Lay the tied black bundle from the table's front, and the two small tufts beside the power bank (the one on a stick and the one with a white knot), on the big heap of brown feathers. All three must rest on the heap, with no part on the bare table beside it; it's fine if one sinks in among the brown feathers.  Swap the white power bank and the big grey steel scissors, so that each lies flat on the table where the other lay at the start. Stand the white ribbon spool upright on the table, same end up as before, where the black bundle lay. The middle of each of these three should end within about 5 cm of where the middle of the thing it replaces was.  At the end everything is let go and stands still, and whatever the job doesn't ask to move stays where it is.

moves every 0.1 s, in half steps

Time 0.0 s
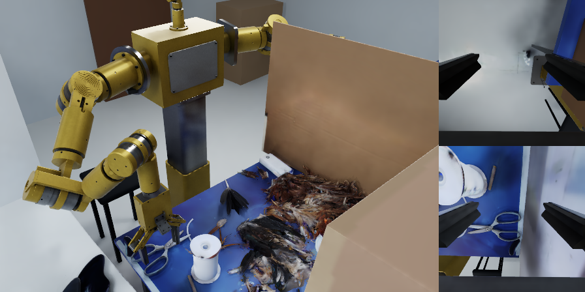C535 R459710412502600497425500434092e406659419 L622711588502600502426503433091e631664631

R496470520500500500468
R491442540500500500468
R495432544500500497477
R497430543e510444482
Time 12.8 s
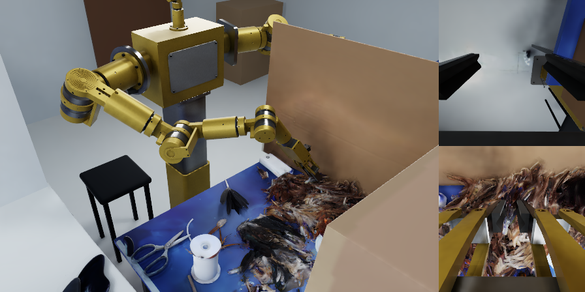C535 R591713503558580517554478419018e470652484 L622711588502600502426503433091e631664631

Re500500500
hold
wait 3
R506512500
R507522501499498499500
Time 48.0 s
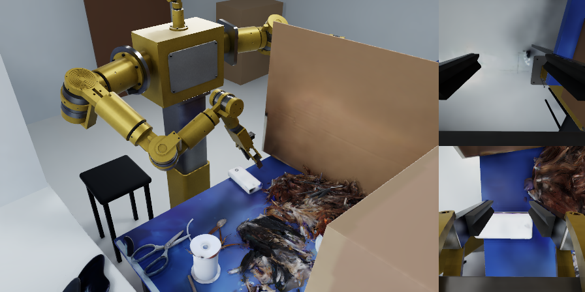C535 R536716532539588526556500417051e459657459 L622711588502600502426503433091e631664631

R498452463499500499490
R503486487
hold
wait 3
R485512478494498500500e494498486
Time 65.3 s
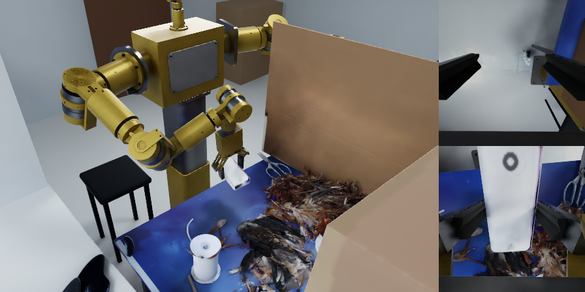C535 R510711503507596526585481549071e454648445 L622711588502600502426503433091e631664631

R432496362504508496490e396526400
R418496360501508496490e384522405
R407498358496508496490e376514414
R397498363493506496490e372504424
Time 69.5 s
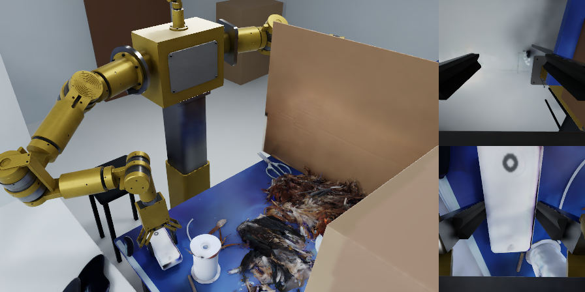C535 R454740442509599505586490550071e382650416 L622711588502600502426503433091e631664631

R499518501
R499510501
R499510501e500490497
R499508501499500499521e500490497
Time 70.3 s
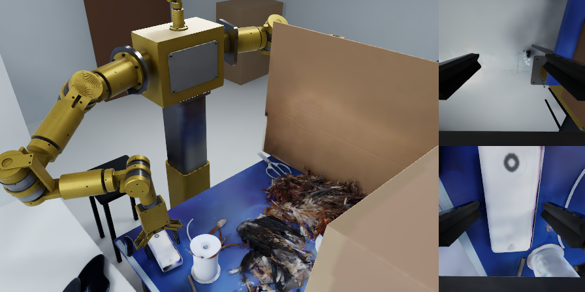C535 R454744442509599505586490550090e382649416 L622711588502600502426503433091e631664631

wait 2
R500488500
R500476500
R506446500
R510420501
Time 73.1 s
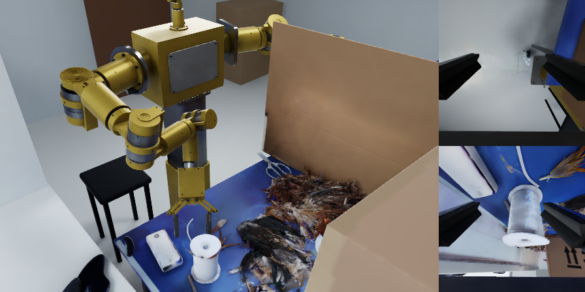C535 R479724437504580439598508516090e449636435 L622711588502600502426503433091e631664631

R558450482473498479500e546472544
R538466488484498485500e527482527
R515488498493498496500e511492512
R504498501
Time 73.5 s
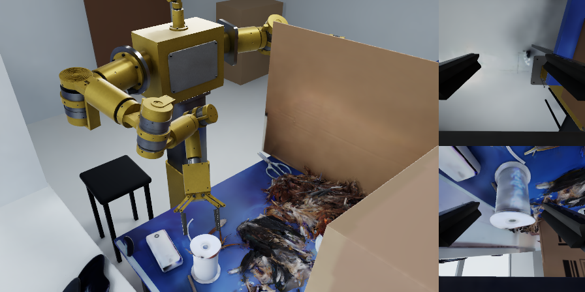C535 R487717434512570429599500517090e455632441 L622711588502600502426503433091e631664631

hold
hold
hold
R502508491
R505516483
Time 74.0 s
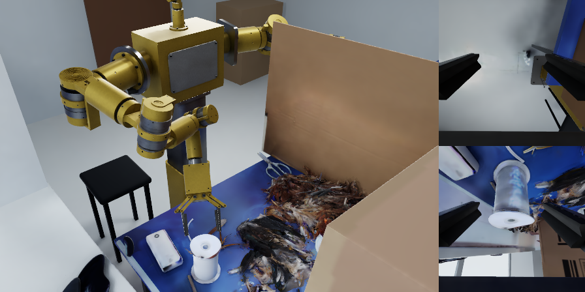C535 R488717433512569429599500517090e455632441 L622711588502600502426503433091e631664631

R502520480
R502520480
R503520479
R502518480
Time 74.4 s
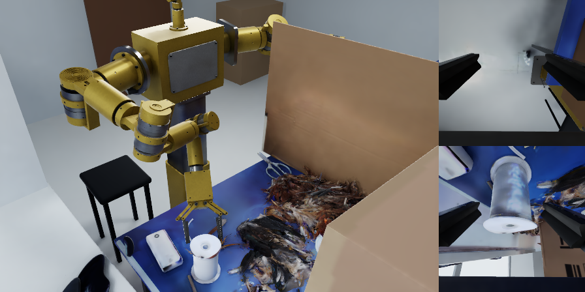C535 R489721429512569429599500517090e453633439 L622711588502600502426503433091e631664631

R502518480
R500520479
R500522479
R500520479
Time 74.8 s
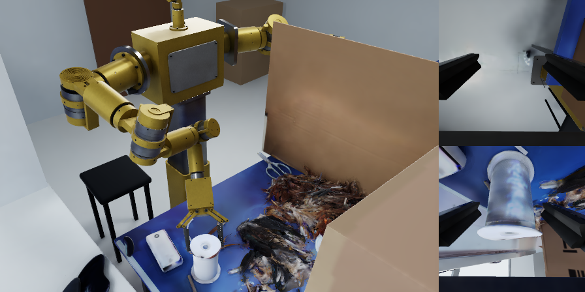C535 R490726425512569429599500517090e451635437 L622711588502600502426503433091e631664631

R502520480
R500520479
R499516483
R501512487
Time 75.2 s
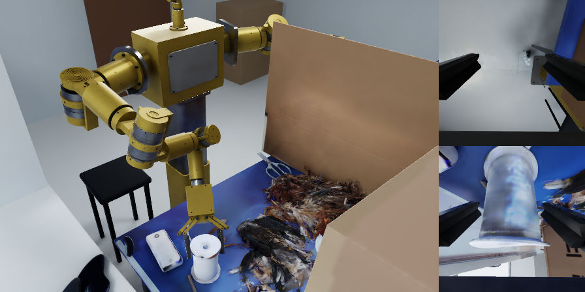C535 R490729421512569429599500517090e450636435 L622711588502600502426503433091e631664631

R501510490
R498506493501500499465
R497502497501500499465
R499500499500500500474
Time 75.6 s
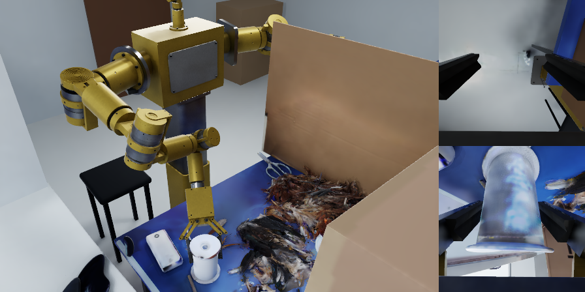C535 R490731420512569429599500517078e448636434 L622711588502600502426503433091e631664631

R500500500500500500478
R501502501500500500478
R500500500500500500478
R500492500
R500484500
R502452507
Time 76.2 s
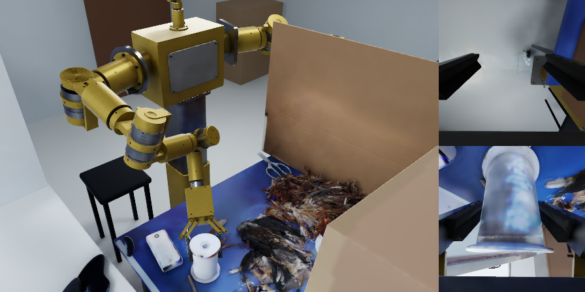C535 R490728420512570429599500517078e449634434 L622711588502600502426503433091e631664631

R499422513
R503406524
R502400531
R505398534
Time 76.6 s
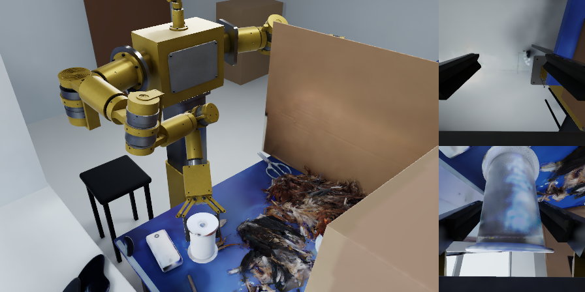C535 R488709425511570429599501516078e450624435 L622711588502600502426503433091e631664631

R503394535
R505440521
R509480505
hold
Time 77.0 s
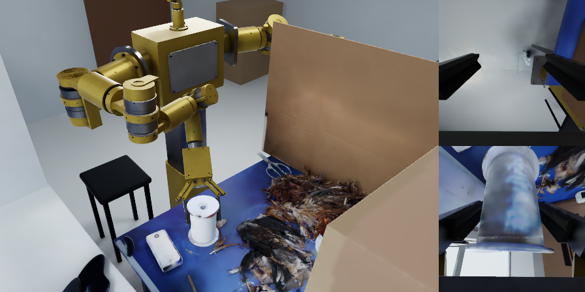C535 R489699429512570429599500517078e452617437 L622711588502600502426503433091e631664631

hold
hold
hold
hold
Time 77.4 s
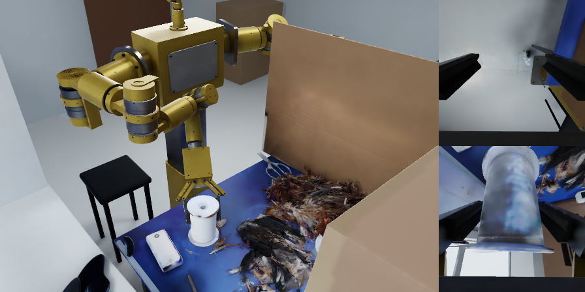C535 R489699429512570429599500517078e452617437 L622711588502600502426503433091e631664631

hold
hold
hold
hold
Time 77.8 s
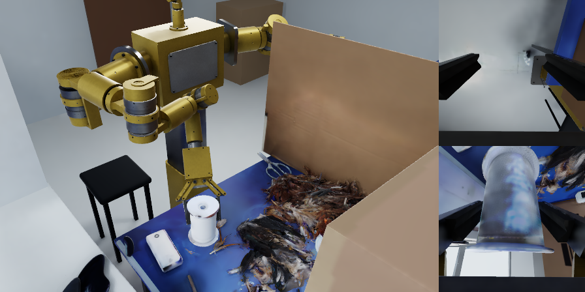C535 R489699429512570429599500517078e452617437 L622711588502600502426503433091e631664631

hold
hold
hold
hold
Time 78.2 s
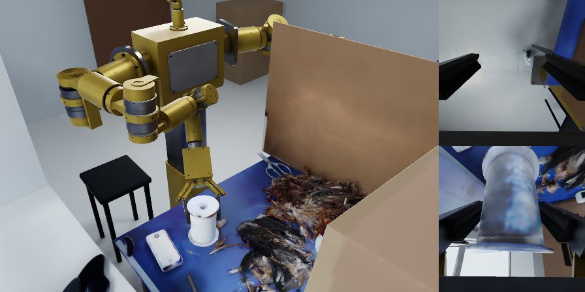C535 R489699429512570429599500517078e452617437 L622711588502600502426503433091e631664631

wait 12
R504502501e500500500
R516506503501494499490e500500500
R532512507501488496490e497496497
R546516509502484494490e499496499
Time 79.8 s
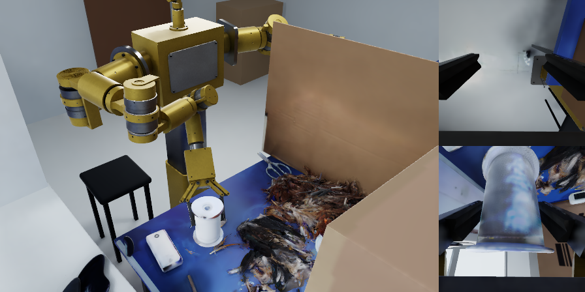C535 R494700430518570431597498522078e452617437 L622711588502600502426503433091e631664631

R562518512502478494490e497494497
R575520515502472491490e496492496
R582520522502468491490e496490496
R590518529500464492490e496490496
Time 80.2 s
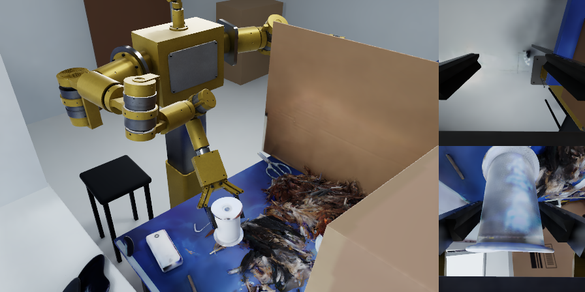C535 R508705434534570437591492540078e451615436 L622711588502600502426503433091e631664631

R593516537500460492490e496490496
R592516547500454492490e493488493
R590512559500450492490e491486492
R583510566495448493490e491484495
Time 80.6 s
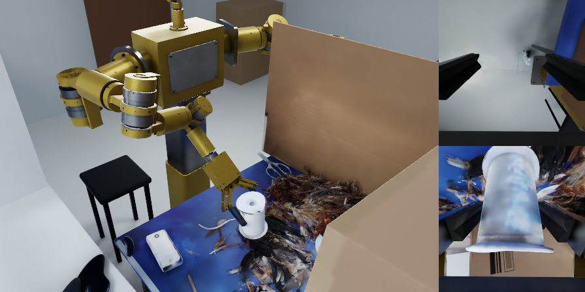C535 R532708447561566456567486573078e449613435 L622711588502600502426503433091e631664631

R574508576494446495490e493486496
R560510586493442496490e491484495
R545512594493440496490e491484495
R524514596491442498490e491484495
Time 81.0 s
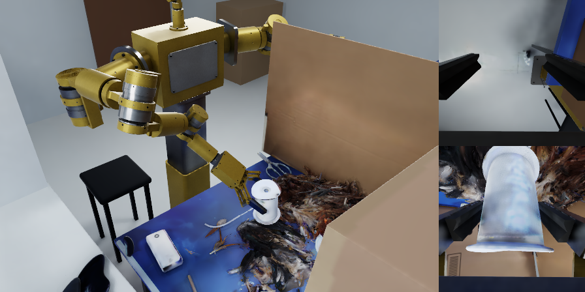C535 R544711467576563484529489595078e448610434 L622711588502600502426503433091e631664631

R506518599490442499490e491484495
R489522600492440500490e491484495
R472524595490442502490e490482494
R455528583490446502490e493486496
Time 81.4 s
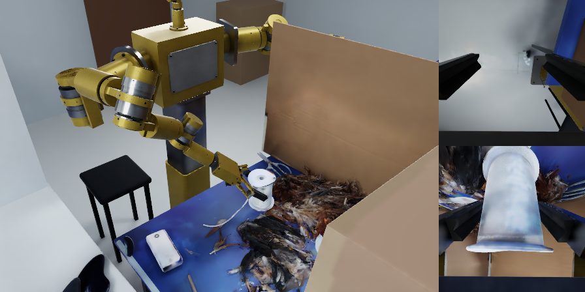C535 R542715487577563511490495599078e446607433 L622711588502600502426503433091e631664631

R444528578492448503490e493486496
R435530568492452506490e493486496
R434526556493458505490e494488498
R436526542495464503490e496490499
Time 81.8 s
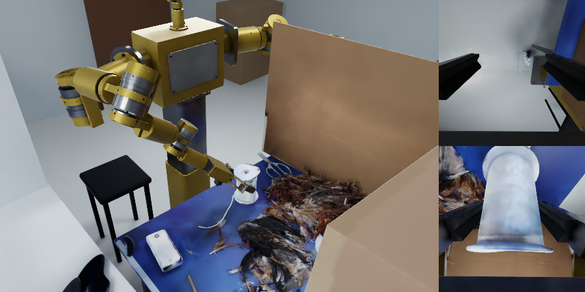C535 R527722504565567536452499587078e445604432 L622711588502600502426503433091e631664631

R440522535496468504490e496492499
R449518524496476504490e496492499
R461512516497482503490e496496499
R476508508499490501490e499498499
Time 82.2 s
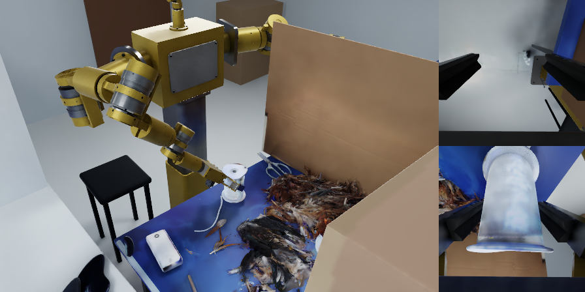C535 R517725509556569545438500578078e444603432 L622711588502600502426503433091e631664631

R494502500e500498500
hold
hold
hold
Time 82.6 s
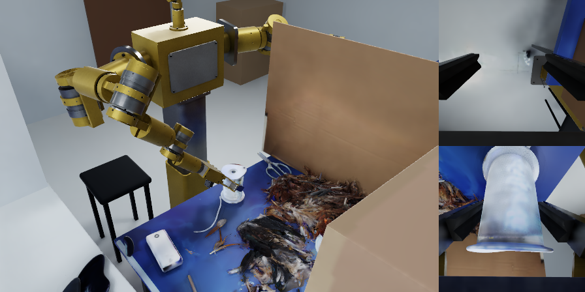C535 R516725509555570546437500577078e444602432 L622711588502600502426503433091e631664631

hold
hold
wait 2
R500512500
R499524501
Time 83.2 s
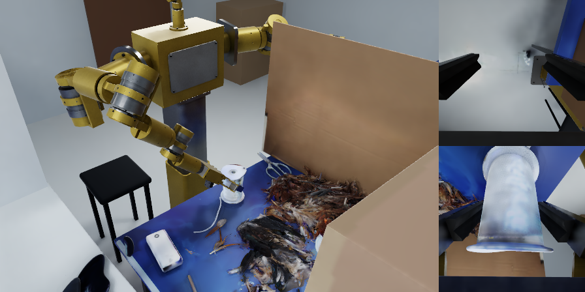C535 R516727509555570546436500577078e444604432 L622711588502600502426503433091e631664631

R496530502
R499520501
R500514500
R500512500
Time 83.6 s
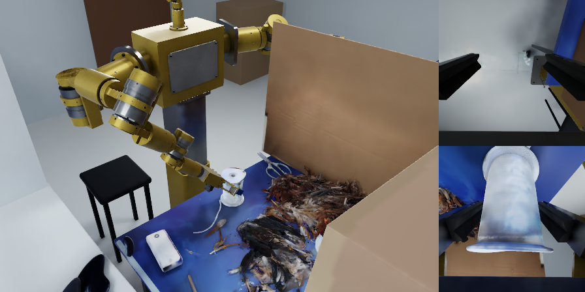C535 R516731509555570546436500577078e445608431 L622711588502600502426503433091e631664631

R499508501499498501514
R500502500499500501514
R500502500500500500513
R499500501500500500505
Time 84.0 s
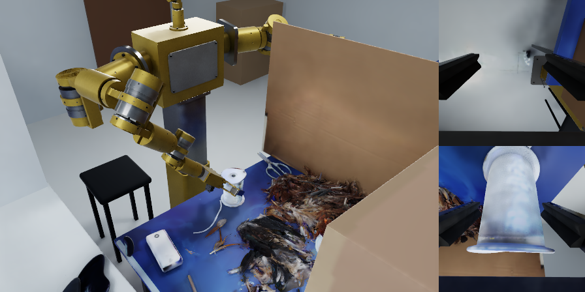C535 R516731509555570546436500577090e445608432 L622711588502600502426503433091e631664631

hold
hold
hold
R482474484
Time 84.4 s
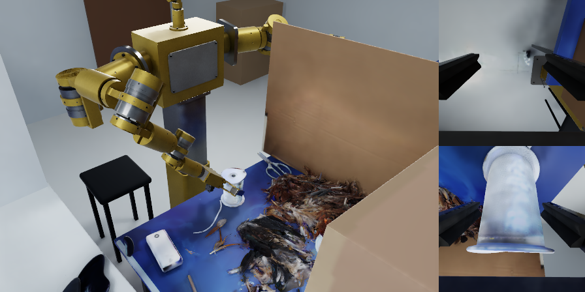C535 R515730509555570546436500577090e445605432 L622711588502600502426503433091e631664631

R463448470
R461430457493500507500
R462422455485500516500
R469408459477498520500
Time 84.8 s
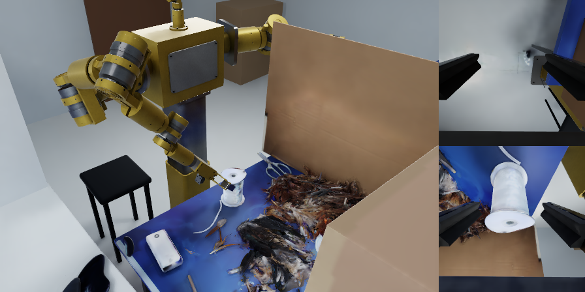C535 R506716502548577542437497578090e439584438 L622711588502600502426503433091e631664631

R474402463474496520500
R491438474482496508500
R508478485491498498500
hold
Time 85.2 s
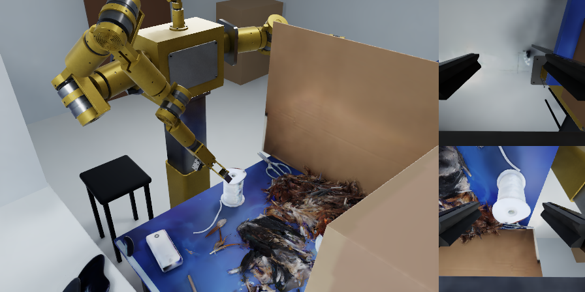C535 R503707499542584535436500577090e437564456 L622711588502600502426503433091e631664631

hold
hold
hold
hold
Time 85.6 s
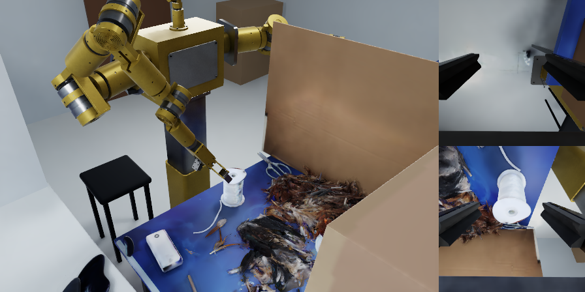C535 R503707498542584535436500577090e437564456 L622711588502600502426503433091e631664631

hold
hold
hold
hold
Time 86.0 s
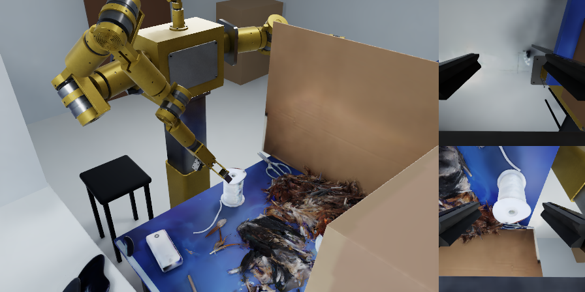C535 R503707498542584535436500577090e437564456 L622711588502600502426503433091e631664631

hold
hold
hold
hold
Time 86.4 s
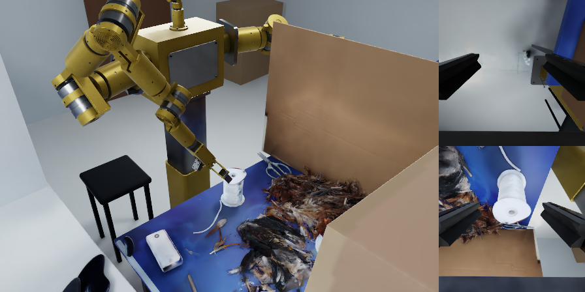C535 R503707498542584535436500577090e437564456 L622711588502600502426503433091e631664631

done
